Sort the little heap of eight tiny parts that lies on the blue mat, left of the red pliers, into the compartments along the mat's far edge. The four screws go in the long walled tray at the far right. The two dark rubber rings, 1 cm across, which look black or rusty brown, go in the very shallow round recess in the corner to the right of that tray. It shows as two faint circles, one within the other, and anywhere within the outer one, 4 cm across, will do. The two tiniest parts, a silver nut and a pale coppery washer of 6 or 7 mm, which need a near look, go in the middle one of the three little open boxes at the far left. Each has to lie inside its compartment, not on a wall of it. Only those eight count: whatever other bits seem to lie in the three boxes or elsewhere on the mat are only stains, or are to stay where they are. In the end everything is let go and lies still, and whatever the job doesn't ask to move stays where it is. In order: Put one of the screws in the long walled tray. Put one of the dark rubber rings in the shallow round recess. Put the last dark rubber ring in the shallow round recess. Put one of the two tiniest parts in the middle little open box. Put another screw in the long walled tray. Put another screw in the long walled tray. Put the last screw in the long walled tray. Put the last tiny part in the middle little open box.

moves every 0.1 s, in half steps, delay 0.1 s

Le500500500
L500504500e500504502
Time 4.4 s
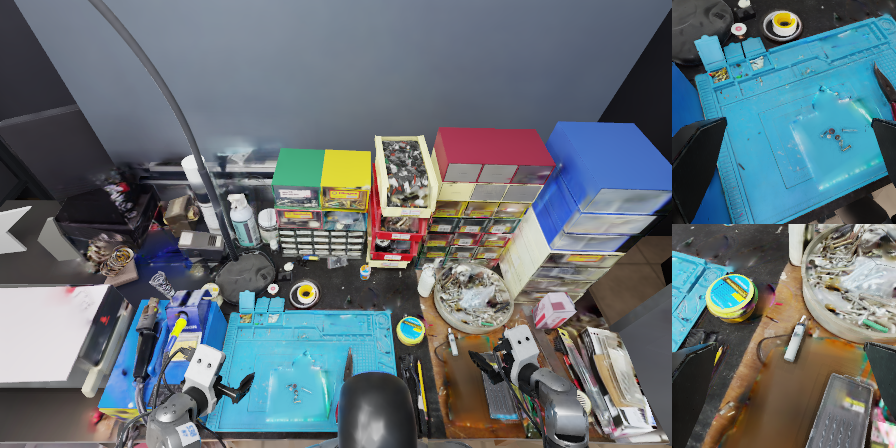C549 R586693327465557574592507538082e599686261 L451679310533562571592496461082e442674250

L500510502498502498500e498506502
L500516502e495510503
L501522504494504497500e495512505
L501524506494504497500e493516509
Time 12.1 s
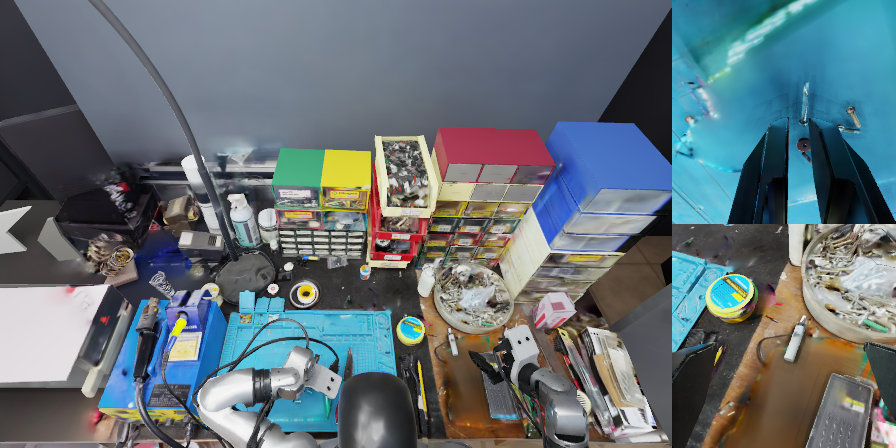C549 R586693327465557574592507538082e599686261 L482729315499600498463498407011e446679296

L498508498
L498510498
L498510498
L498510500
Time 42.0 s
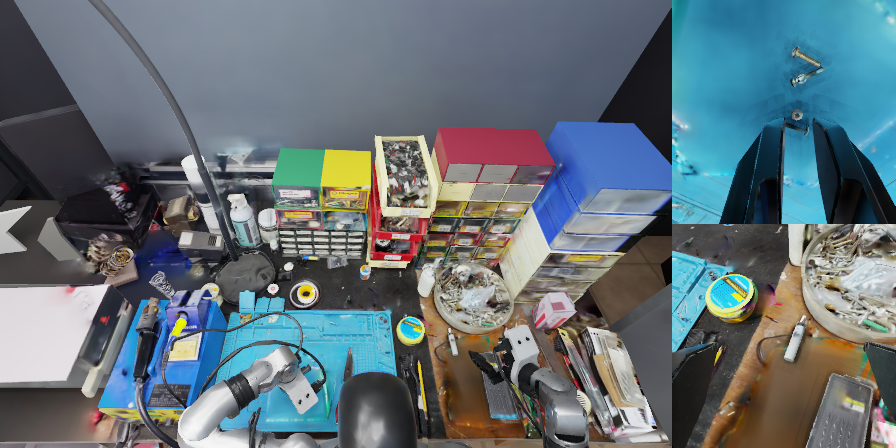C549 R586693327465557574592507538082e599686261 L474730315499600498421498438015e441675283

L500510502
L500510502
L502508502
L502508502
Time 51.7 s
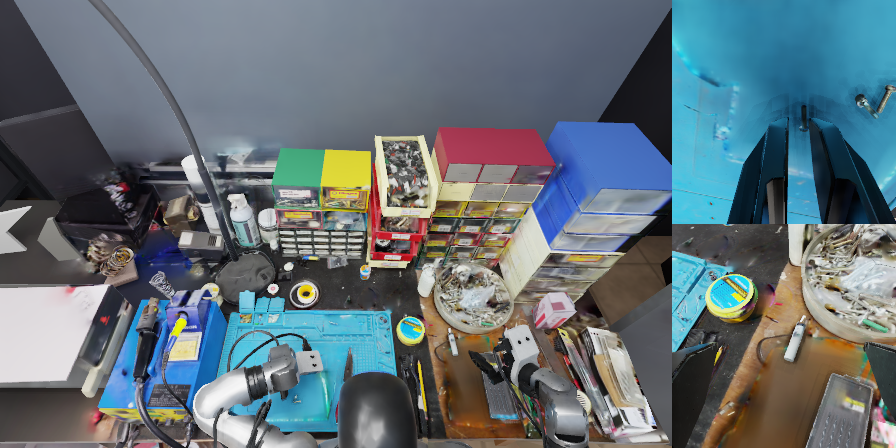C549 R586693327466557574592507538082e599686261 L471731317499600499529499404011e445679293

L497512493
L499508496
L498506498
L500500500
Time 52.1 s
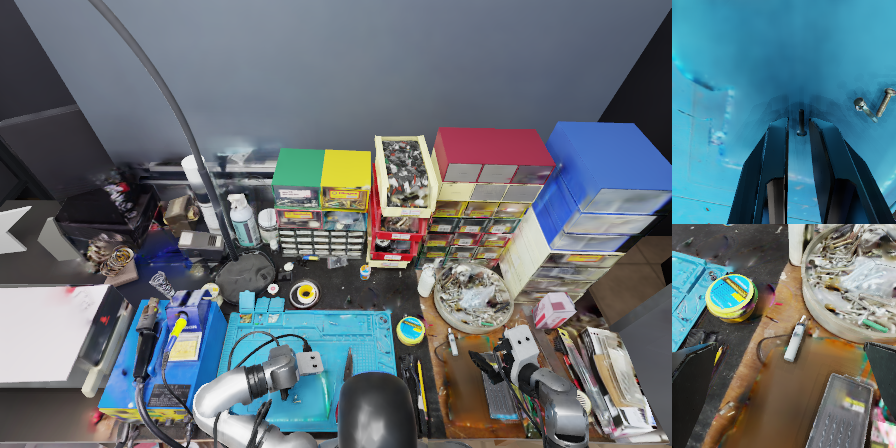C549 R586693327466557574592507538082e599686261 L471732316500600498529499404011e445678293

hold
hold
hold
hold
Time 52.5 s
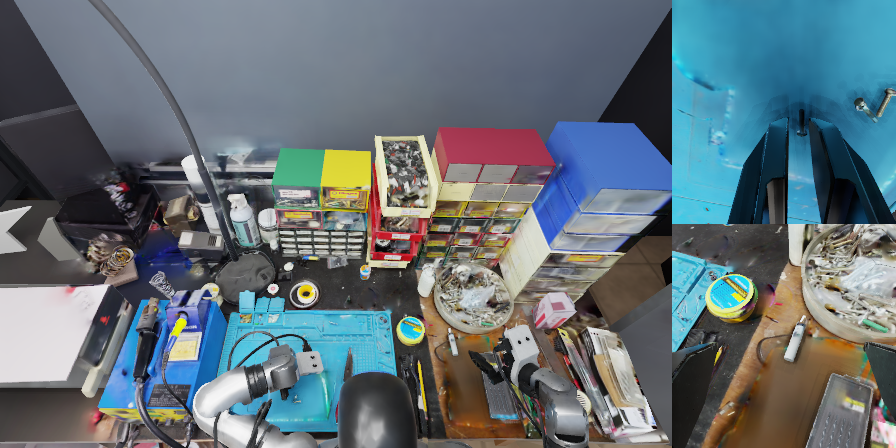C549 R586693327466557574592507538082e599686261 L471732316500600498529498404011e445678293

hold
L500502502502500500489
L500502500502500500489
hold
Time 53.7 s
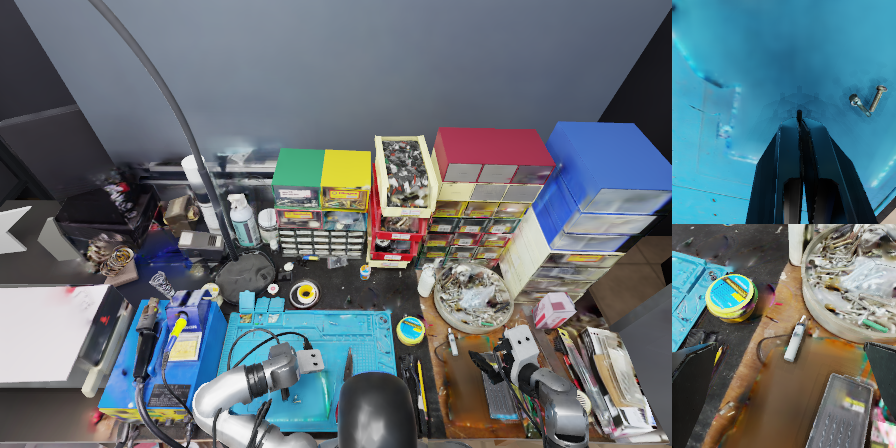C549 R586693327466557574592507538082e599686261 L472728317500600499528499404001e445677294

L501484506
L496498501
L497498504
L497498504
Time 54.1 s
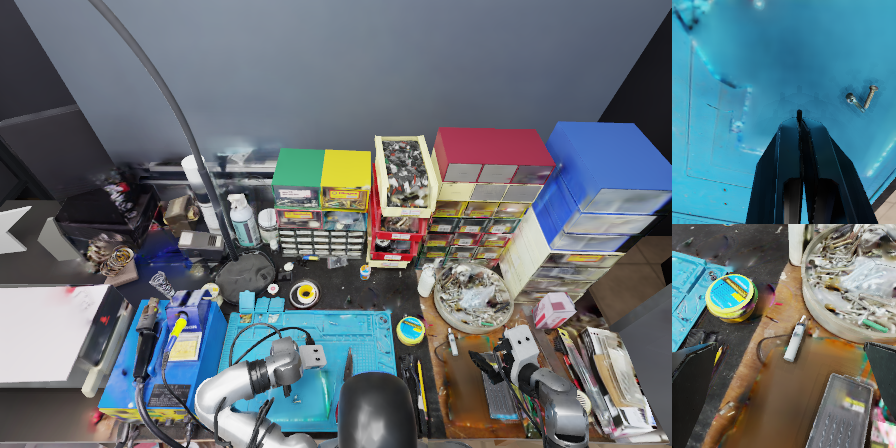C549 R586693327466557574592507538082e599686261 L473726318500600499528499404001e446675295

L497498504
L499498504
hold
hold
hold
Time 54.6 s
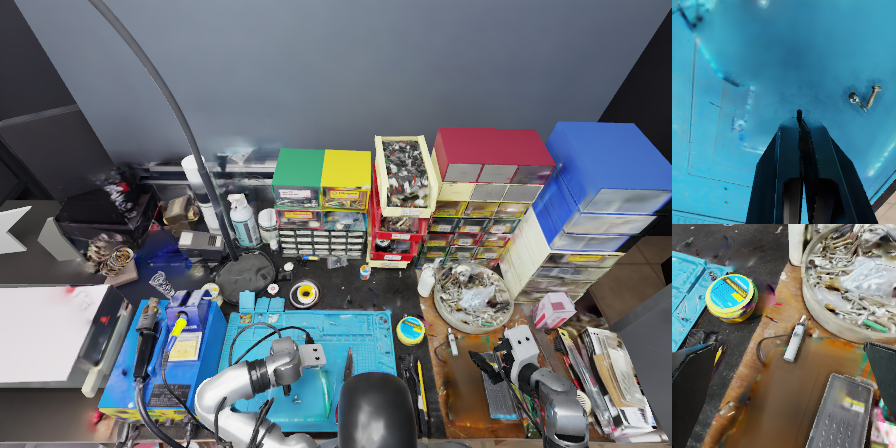C549 R586693327466557574592507538082e599686261 L473726319500600499529499404001e447675295

hold
L512490516502506498499
L526480532504510499499
L544480559506516499499
L558484575508518499499
L564492586510520497499
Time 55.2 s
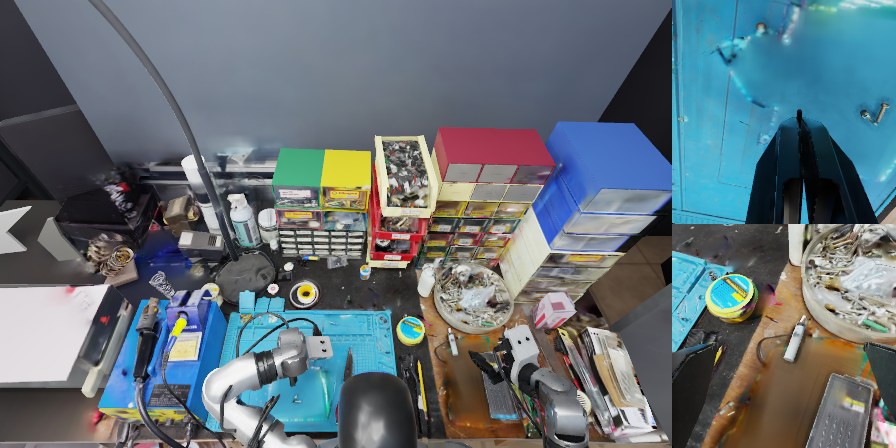C549 R586693327466557574592507538082e599686261 L479723325500600502522501403001e451673300

L564494590512518498499
L563496594512520498499
L565496596512520498499
L565500596514520498499
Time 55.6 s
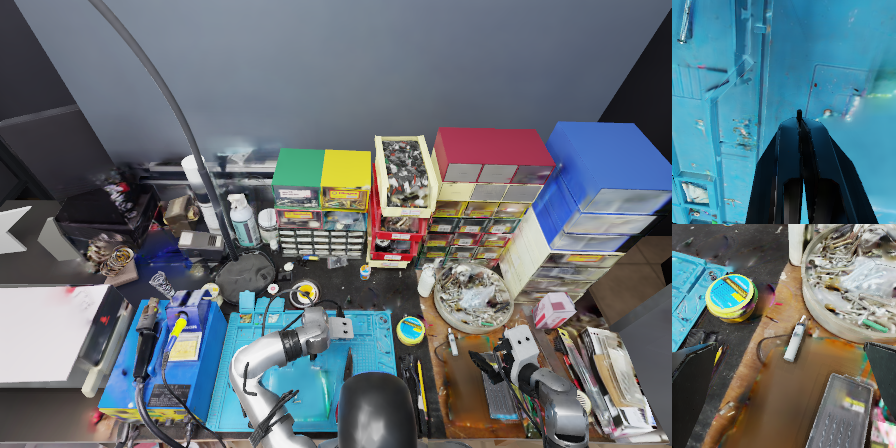C549 R586693327466557574592507538082e599686261 L491723340502600507509506401001e462673310

L565504596514520500499
L551516580512516500499
L535530564508510499499
L516534541506504499499
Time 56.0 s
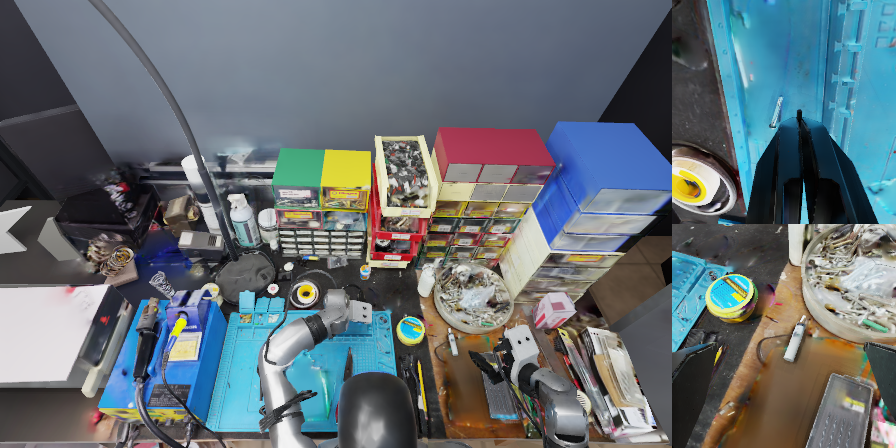C549 R586693327466557574592507538082e599686261 L503725355503599513497513401001e474676316

L510530526
L502518512
L501512506
L501504504502500500514
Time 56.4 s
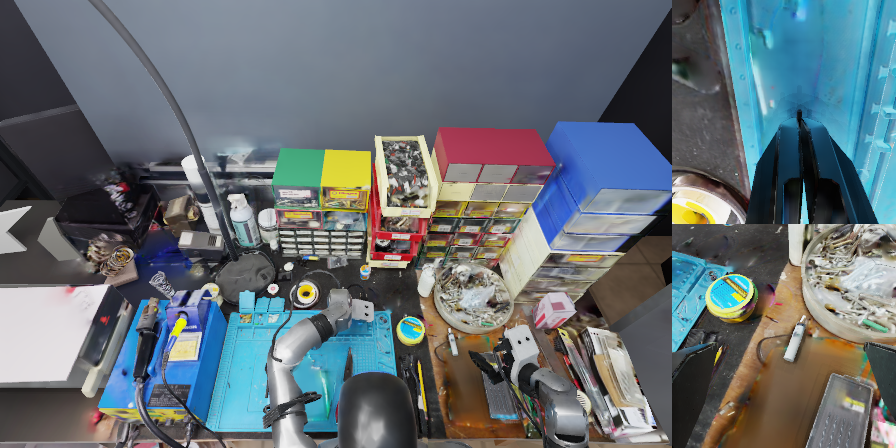C549 R586693327466557574592507538082e599686261 L504731358504599514496514401001e478680317

L502500502500500500509
L502498502500500500506
hold
hold
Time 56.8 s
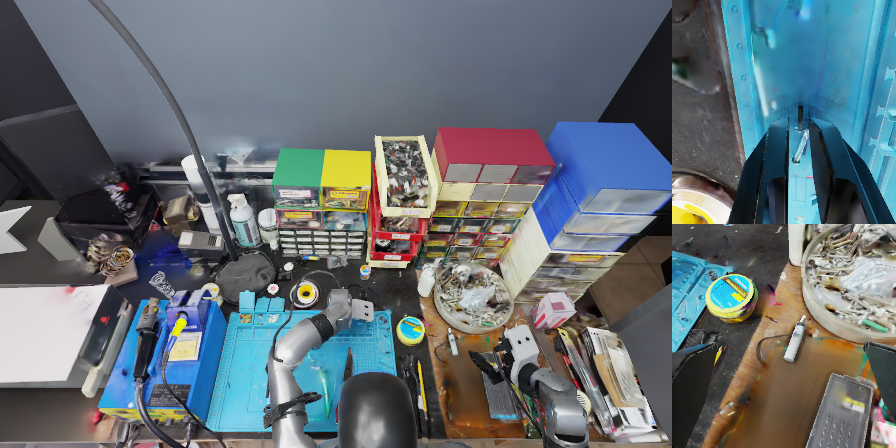C549 R586693327466557574592507538082e599686261 L504731359503599514497514401010e478680317

hold
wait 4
L499478494
L494456487
L479450452496500499500
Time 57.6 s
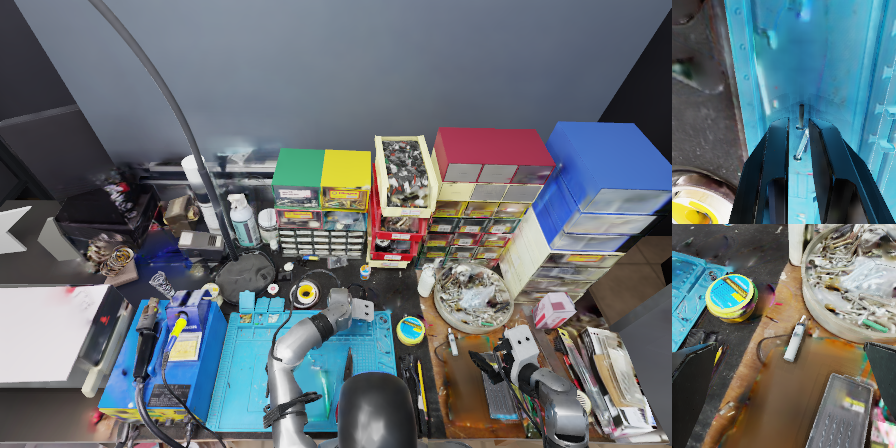C549 R586693327466557574592507538082e599686261 L504729359504599515496515401010e477679317

L463458422492498501500
L455478396488498502500
L458492389488500502500
L456500388488500502500
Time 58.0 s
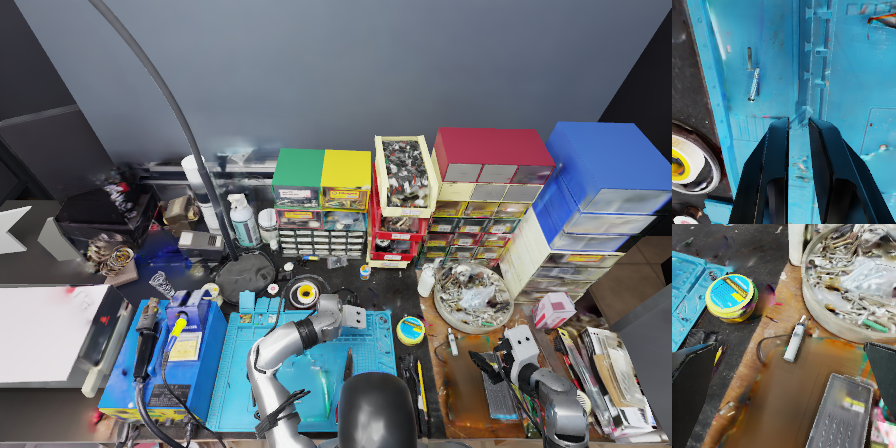C549 R586693327466557574592507538082e599686261 L497722347502599511498511401010e467673312

L455500390488500500500
L455502390488500502500
L453502390488500502500
L452508388488500502500
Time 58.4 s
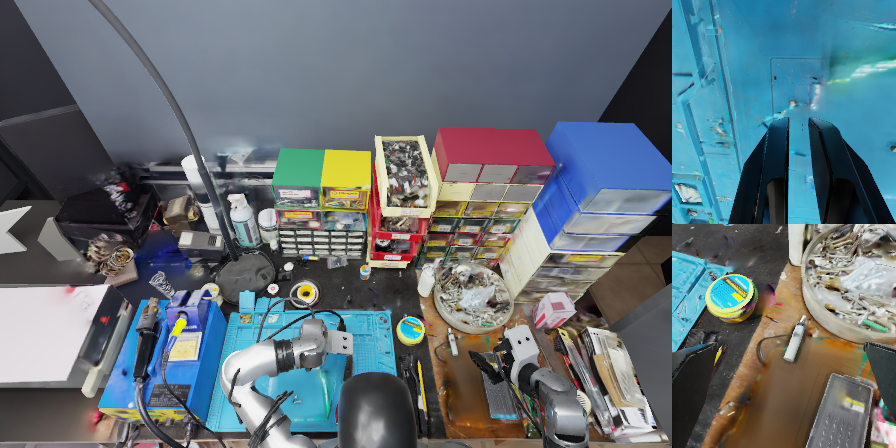C549 R586693327466557574592507538082e599686261 L488721329501600505499505400010e456672305

L450512388488500502500
L459522405490500503500
L469530425492502503500
L481534453494500501500
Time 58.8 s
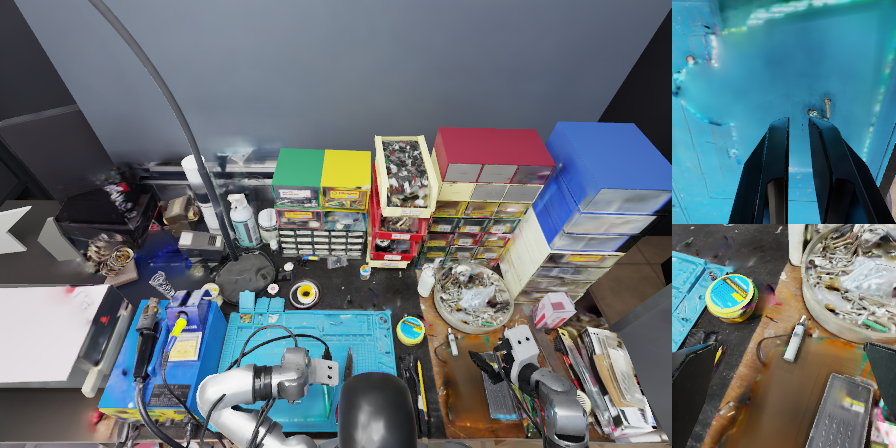C549 R586693327466557574592507538082e599686261 L480723312501600500500500400010e447673296

L488532472
L494524483
L496516485492500501500
L497508490
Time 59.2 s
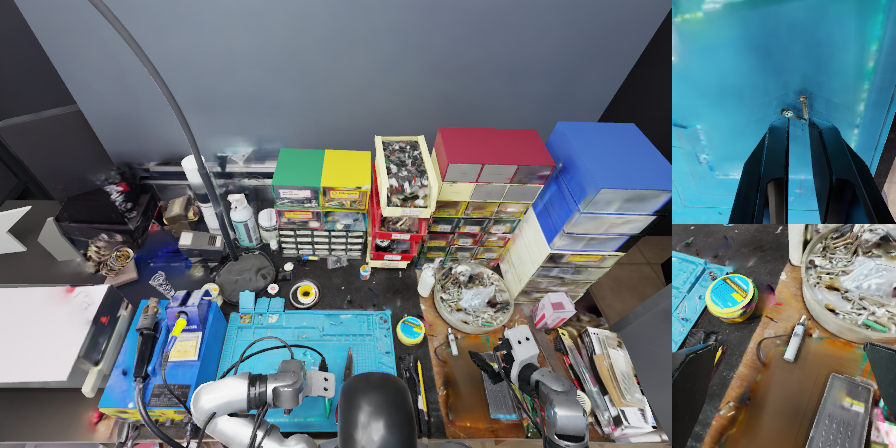C549 R586693327466557574592507538082e599686261 L478726308500600500500500400010e445673293

L497506492
L497506493
L497506493
L497506493
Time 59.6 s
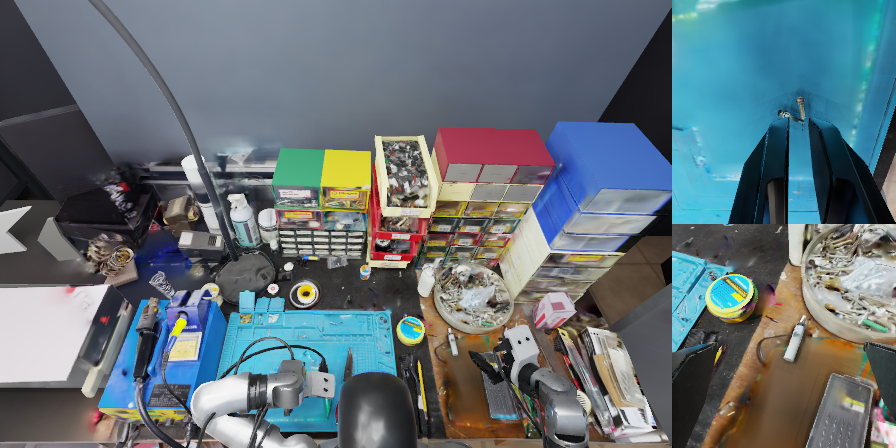C549 R586693327466557574592507538082e599686261 L478727308500600499499499400010e445673293

L499504494
L499502496
hold
hold
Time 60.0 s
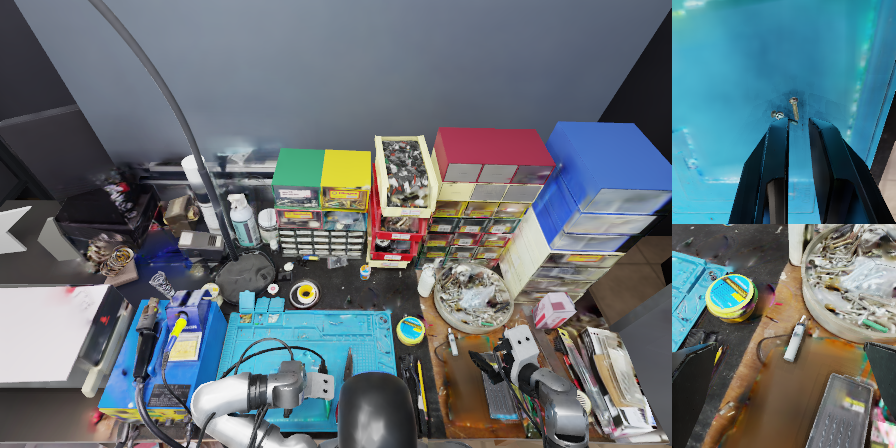C549 R586693327466557574592507538082e599686261 L478727307500600498500498400010e445674293

hold
L500504502502504500500
L499508504502510500500
L502514502500514500500
L500516500498512502500
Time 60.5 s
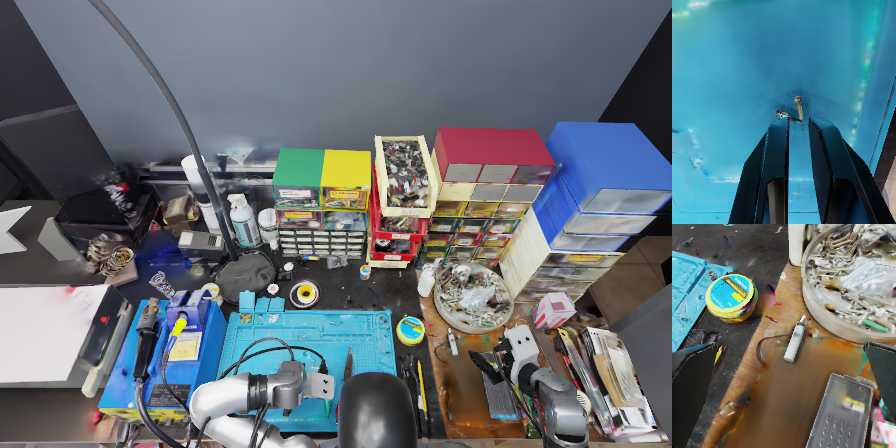C549 R586693327466557574592507538082e599686261 L478728308500600499497499400010e445672292

L500514498498506500500
L502512500
L502510502
L500510500
